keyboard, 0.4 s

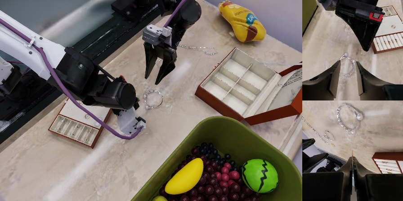R -62 543 309, 48 81 33, -72 58 -38, 1. L 5 511 336, -50 35 -80, -84 3 54, 34. Camera 622, 0 89 45, 100 0 0

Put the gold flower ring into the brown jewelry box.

R> d12 r1 s1 q6 l5 x1
